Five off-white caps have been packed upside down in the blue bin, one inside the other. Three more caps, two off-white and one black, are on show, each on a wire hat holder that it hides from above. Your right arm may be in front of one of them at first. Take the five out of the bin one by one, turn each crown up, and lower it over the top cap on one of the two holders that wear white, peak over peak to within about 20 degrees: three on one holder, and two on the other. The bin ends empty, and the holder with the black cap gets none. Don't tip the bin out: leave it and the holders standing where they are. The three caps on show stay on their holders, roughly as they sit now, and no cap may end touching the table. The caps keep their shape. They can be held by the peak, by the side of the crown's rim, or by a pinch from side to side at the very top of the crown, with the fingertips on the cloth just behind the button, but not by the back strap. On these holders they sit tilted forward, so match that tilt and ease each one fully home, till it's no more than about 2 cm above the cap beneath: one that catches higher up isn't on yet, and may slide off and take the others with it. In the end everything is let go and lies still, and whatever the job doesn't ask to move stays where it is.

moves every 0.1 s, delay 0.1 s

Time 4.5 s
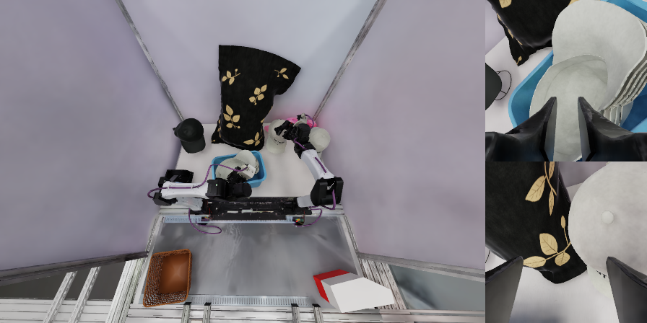C561 R558673407473526593585552510084 L492666333525531592577551462021

L527489483498509512500
L525491485497510513500
L520494488497510514500
L518493490498510513500
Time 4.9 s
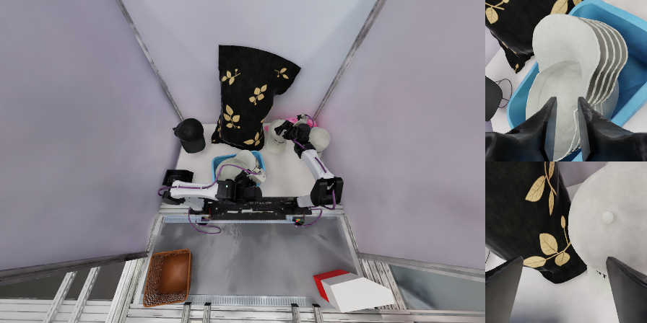C561 R558673407473526593585552510084 L502665328529536588568557454021

L515494491499509512500
L511497495499508510500
L508498500500506507500
L506499503500505505500
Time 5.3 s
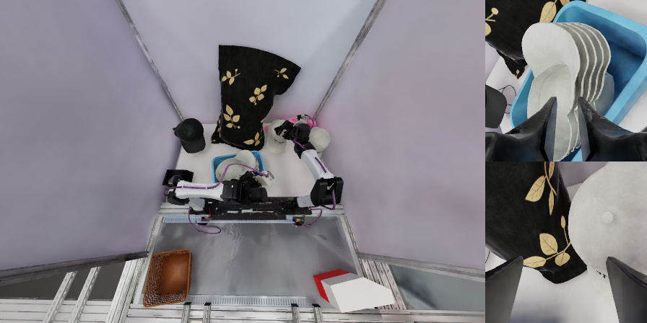C561 R558673407473526593585552510084 L506665326532542585558563448021

L507499505500504503500
L507500506500503503500
L507502507500503503500
L506503506500502503500
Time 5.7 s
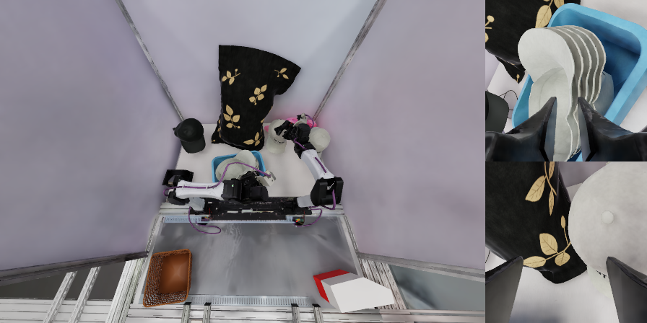C561 R558673407473526593585552510084 L508666326534544583553564445021

L505503505
L503502503
L502501503
L501500503
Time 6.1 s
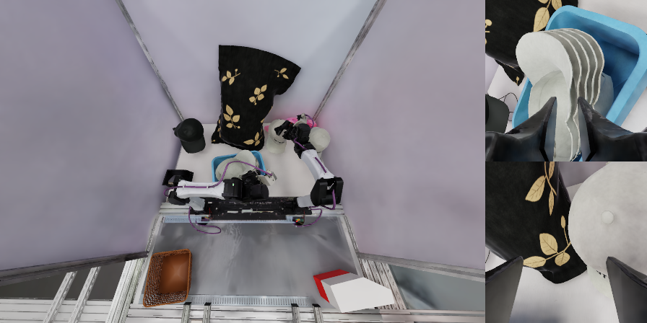C561 R558673407473526593585552510084 L509666327535545582552564443021

L501500503
L500500502
L500500501
hold
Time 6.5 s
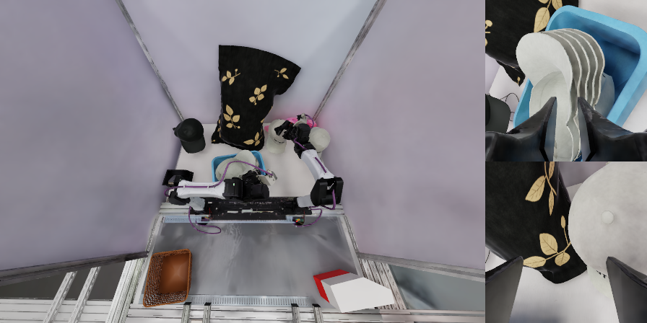C561 R558673407473526593585552510084 L509666327534545582551565443021

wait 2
L500505503501499502500
L501510506501498504500
L501514508501497505500
L501515508501497506500
L500513506501498505500
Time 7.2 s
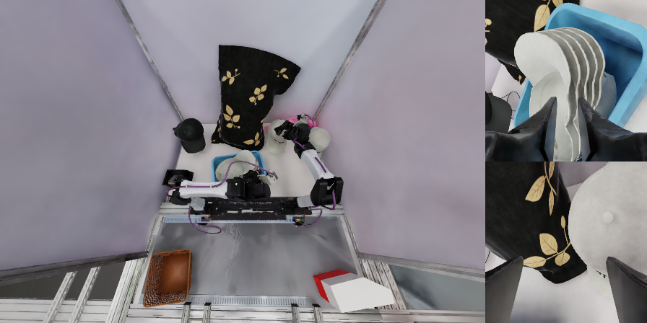C561 R558673407473526593585552510084 L510669329531546583549567444021

L499507504501499503500
L499506503501499502500
L499506504501498502500
L500507504501498503500
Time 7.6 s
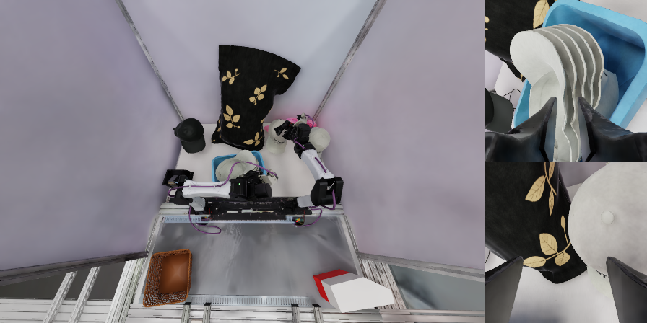C561 R558673407473526593585552510084 L510672330529547584548569445021

L500509505501498504500
L499506504501498503500
L498503502
L498501501
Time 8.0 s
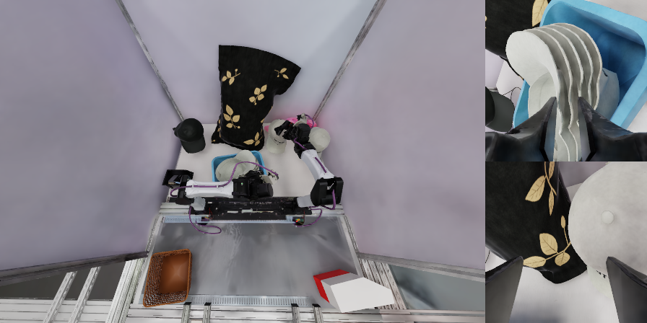C561 R558673407473526593585552510084 L511674331526548584546570446021

L498500501
L498500501
L497500501
L498500501
L498500501
L498499501
L498499501
L498500500
hold
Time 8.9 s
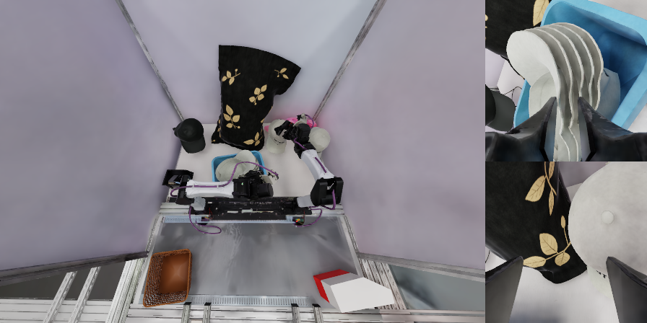C561 R558673407473526593585552510084 L510674332526547584546571446021

hold
hold
hold
hold
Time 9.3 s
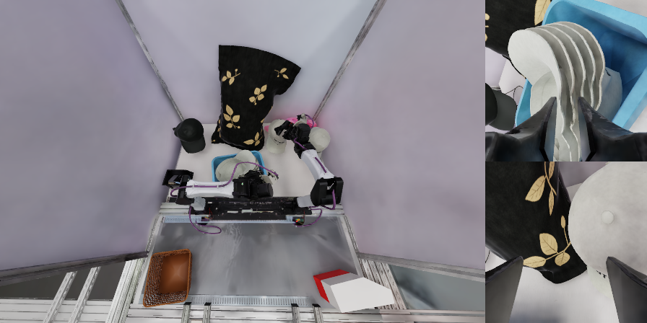C561 R558673407473526593585552510084 L510674332525547585546571447021

hold
hold
L499499503499499499500
L497499507499498499500
L495499511499496500500
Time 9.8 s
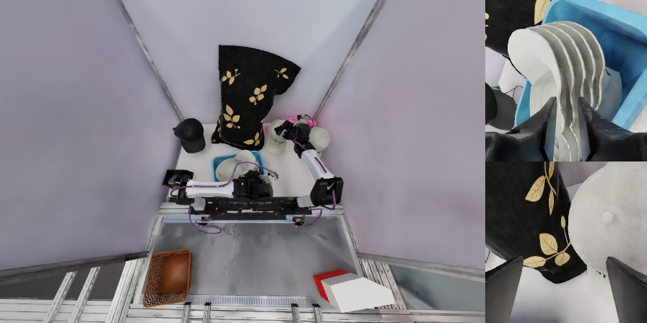C561 R558673407473526593585552510084 L510675332525547585546571447021

L494500513499496500500
L494502511499496500500
L496503508499497501500
L497504507
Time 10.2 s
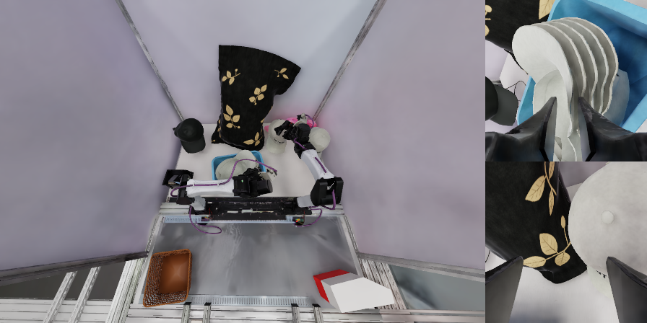C561 R558673407473526593585552510084 L508675335521547586548571449021

L498505506499498502500
L499506505
L502505503499499501495
L502504501500500501495
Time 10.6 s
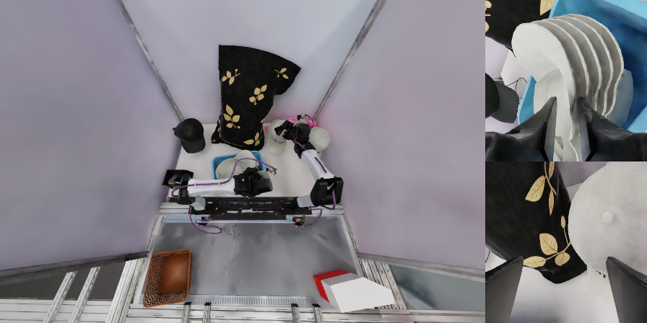C561 R558673407473526593585552510084 L507676337518548586548572450020

L502501501500500500492
L501499501500500499495
L501498501500500499485
L501498501500500499488
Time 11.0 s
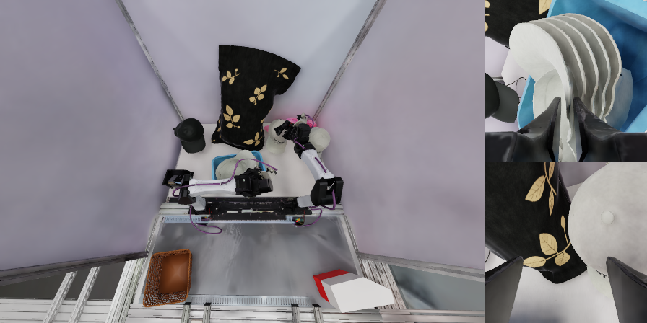C561 R558673407473526593585552510084 L507677337517548586547573450009

L501498501500500499495
L501498501
L502498501
L501498501
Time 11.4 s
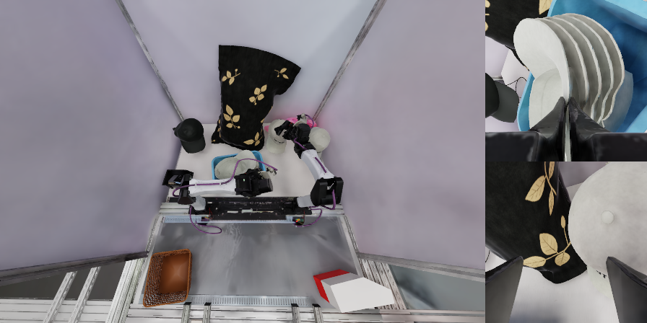C561 R558673407473526593585552510084 L507677337517548586548572450003

L501498501
L501498501
L501498501
L502498500
L502498500
L502498500
L501498500
L501498500
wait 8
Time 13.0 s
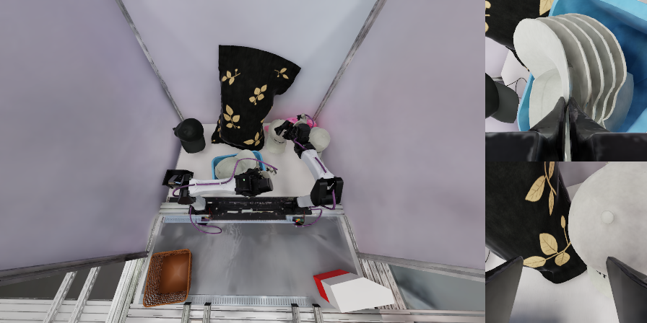C561 R558673407473526593585552510084 L507677337518548586548572450003

hold
hold
R500500500499500503466 L497488498
R500500499497500506467 L494476496
R499499497495500510476 L489463493501501498498
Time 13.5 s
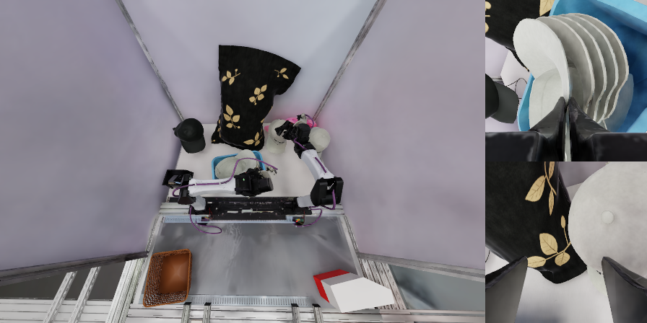C561 R558673406473526593585552510063 L508675337518548586548572450003

R499498495494500513500 L484460489502503498498
R500496494494500515500 L479460487502504499498
R499495496496500512500 L480469488502503499498
R498492492495499513500 L479462487505505494498
